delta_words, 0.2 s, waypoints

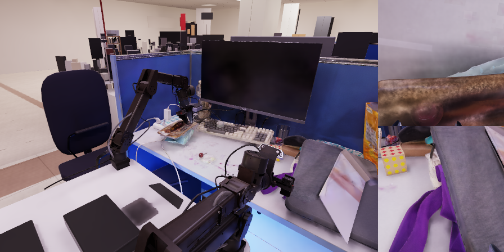R 275 416 586, 67 27 69, 72 0 -70, 88. L 1 466 1153, 27 94 -22, -58 -3 -82, 38. Camera 554, 0 39 92, 100 0 0

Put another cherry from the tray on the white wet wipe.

L right 4 down 10 tipaway 0 open 1
